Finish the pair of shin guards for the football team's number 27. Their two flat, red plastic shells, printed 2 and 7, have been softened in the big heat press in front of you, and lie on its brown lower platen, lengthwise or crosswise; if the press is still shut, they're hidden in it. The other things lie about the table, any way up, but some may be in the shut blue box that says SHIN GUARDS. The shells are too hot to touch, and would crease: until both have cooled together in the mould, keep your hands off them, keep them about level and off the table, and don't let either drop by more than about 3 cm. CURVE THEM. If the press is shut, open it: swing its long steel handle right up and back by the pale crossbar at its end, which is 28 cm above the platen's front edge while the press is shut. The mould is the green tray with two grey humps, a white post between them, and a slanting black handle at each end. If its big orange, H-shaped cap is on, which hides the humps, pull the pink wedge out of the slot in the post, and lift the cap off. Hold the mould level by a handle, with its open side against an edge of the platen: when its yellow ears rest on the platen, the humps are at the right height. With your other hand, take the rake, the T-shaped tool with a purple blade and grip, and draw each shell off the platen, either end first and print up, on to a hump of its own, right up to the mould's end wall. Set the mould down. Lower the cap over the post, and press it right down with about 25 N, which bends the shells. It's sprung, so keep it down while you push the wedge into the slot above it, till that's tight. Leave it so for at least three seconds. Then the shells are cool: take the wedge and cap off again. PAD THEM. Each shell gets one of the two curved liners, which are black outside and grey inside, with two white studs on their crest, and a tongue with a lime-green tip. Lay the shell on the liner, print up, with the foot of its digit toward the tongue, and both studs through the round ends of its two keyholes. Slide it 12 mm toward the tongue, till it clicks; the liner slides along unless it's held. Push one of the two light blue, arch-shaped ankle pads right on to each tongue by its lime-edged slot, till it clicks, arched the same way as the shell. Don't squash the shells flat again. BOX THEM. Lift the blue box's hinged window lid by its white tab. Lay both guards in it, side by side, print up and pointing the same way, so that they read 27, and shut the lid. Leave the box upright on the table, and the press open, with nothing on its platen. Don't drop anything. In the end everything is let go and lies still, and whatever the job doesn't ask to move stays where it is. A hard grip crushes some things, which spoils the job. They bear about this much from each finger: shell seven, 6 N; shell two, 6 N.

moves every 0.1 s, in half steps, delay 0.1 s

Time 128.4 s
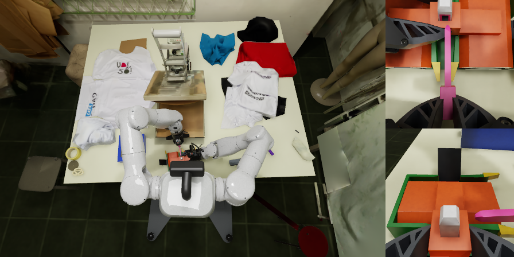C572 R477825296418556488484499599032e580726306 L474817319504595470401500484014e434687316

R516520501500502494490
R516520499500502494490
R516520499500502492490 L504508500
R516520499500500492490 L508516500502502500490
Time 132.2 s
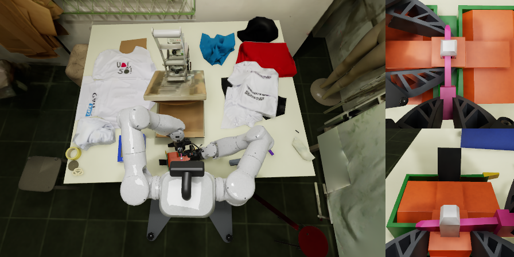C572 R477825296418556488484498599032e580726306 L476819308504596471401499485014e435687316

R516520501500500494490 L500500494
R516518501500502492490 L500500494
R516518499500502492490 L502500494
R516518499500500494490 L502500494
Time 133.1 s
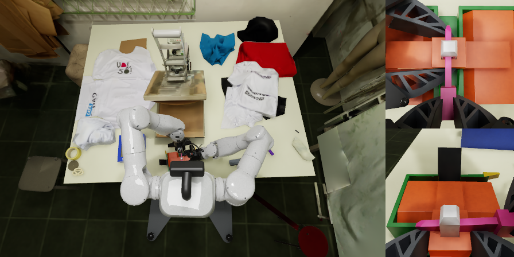C572 R477825296418556488484498599032e580726306 L477819308505595470401500485024e435687316

R510510501500500496490
R508508500
R506506500 L498500504
R504504500500500500490 L498500506
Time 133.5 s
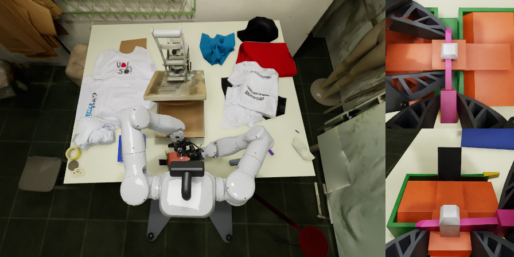C572 R477825296418556488484499599032e580726306 L476819308504595471401500485025e435687316

R502502500 L498500506
R502500502 L500500506
R502502500 L500500504
R502502500
R502502500500500500514
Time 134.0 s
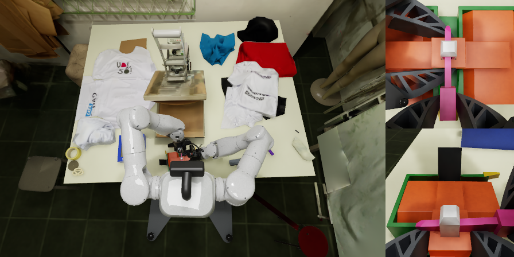C572 R477825296418556488484498599032e580726306 L476819308504596471401500485025e435687316

R502502500500500500513
R502502500500500500511
hold
hold
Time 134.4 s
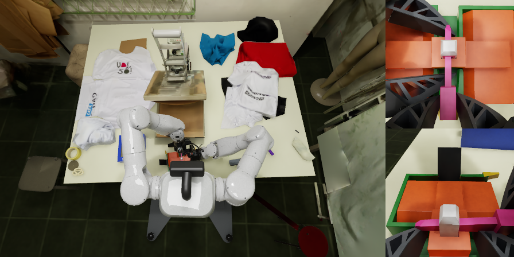C572 R477825296418556488484498599043e580726306 L476819308504596471401500485025e435687316

hold
hold
hold
hold
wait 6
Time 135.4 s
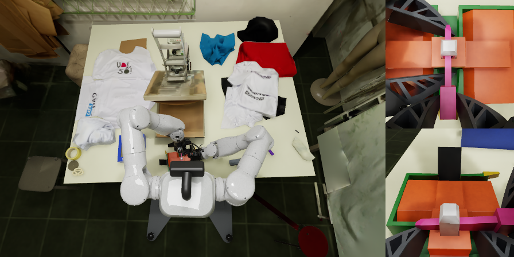C572 R477825296418556488484498599043e580726306 L476819308504596471401500485025e435687316

hold
hold
hold
hold
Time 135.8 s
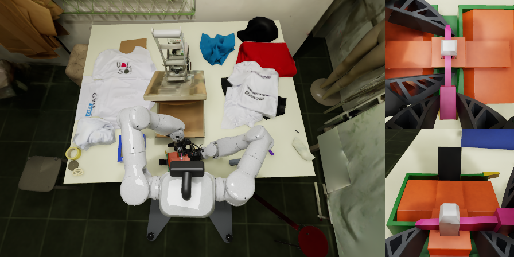C572 R477825296418556488484498599043e580726306 L476819308504596471401500485025e435687316

hold
hold
hold
hold
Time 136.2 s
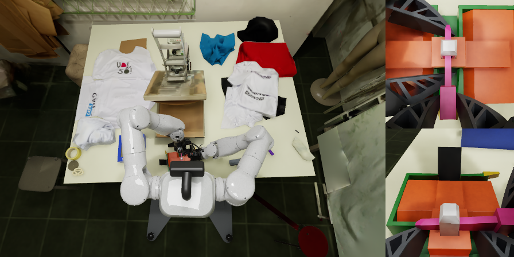C572 R477825296418556488484498599043e580726306 L476819308504596471401500485025e435687316

hold
hold
hold
hold
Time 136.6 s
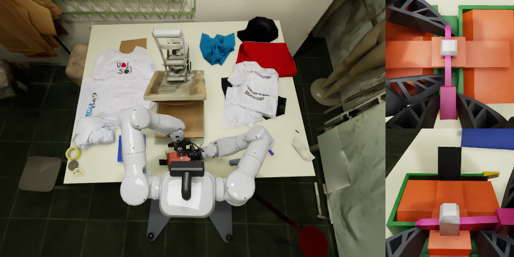C572 R477825296418556488484498599043e580726306 L476819308504596471401500485025e435687316

hold
hold
hold
hold
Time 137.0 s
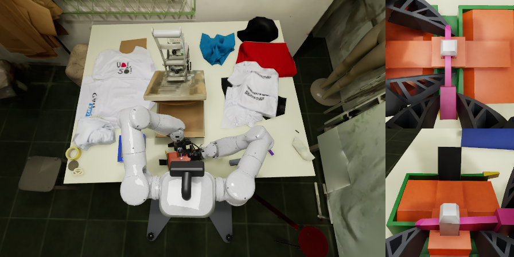C572 R477825296418556488484498599043e580726306 L476819308504596471401500485025e435687316

hold
hold
hold
hold
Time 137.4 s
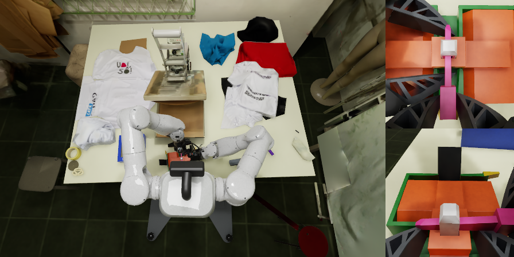C572 R477825296418556488484498599043e580726306 L476819308504596471401500485025e435687316

hold
hold
hold
hold
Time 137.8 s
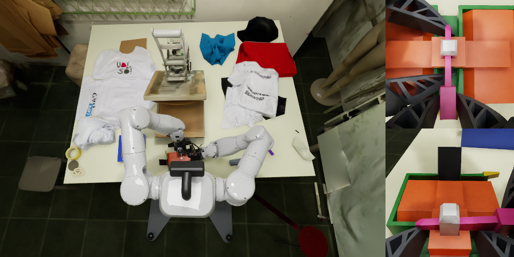C572 R477825296418556488484498599043e580726306 L476819308504596471401500485025e435687316

hold
hold
R500500500500500500460 L500500500500500500474
R500500500500500500460 L500500500500500500474
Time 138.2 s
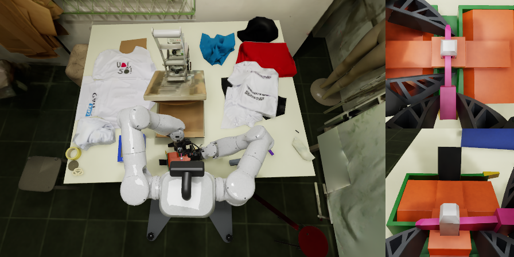C572 R477825296418556488484498599032e580726305 L476819308504596471401500485014e435687316

R500500500500502500469 L500500500500500500487
R500500500500502500469 L500500500500500500487
R500500500500500500468 L500500500500500500487
hold
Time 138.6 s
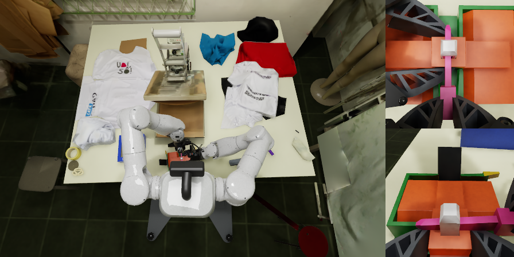C572 R477825296418556488485498599032e580726305 L476819308504596471401500485013e435687316

hold
L497498512
L495498524
L494500534
R500502496 L494500540
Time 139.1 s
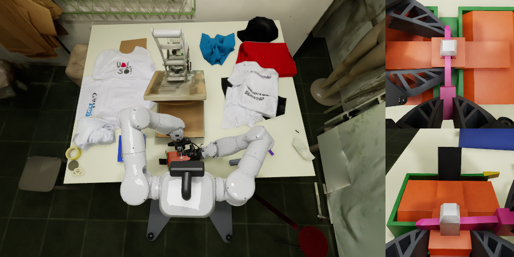C572 R477825297418556489486497599032e580726305 L476819310504595469401500486014e435688317

R501502490 L491500546
R501502486 L489500551506498502490
R501502480 L489500557508496502490
R501502474496496498490 L487500555508496502490
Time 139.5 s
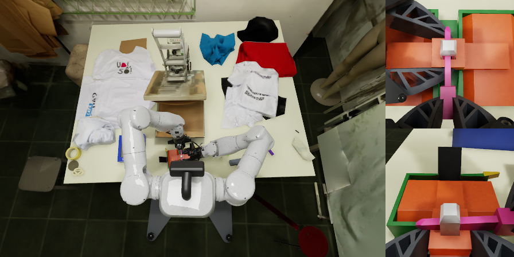C572 R477825300418556492487496599032e580726306 L476819313505594466401500487014e435689317

R502502470494494500490 L487502547510496503490
R502502466494494500490 L488502541510496505490
R502502464494494500490 L482492539512494505490
R499502478 L481480511504494500490
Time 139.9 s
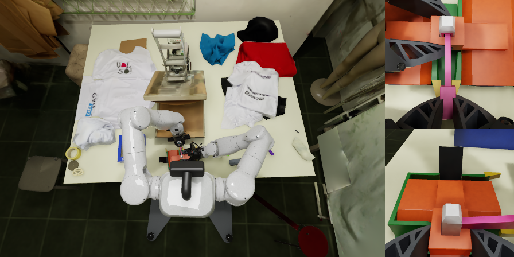C572 R477825297418556489485498599032e580726306 L474819319504596471401499485014e434688316

R500502494 L482474493500494498490
R500502494 L484474493500492498490
R500502496 L484474495502492498490
R500502496 L484476495502492500490
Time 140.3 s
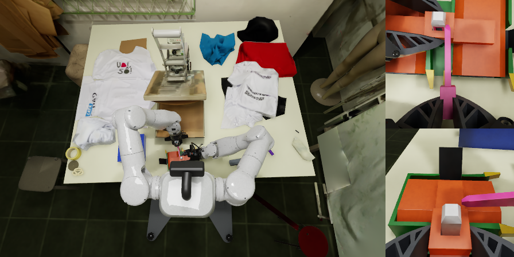C572 R477825297418556489485498599032e580726305 L471814317506596471402500481014e430684315

L486478495500494500490
L484480495500492498490
L480480493500492498490
L478480491502490498490
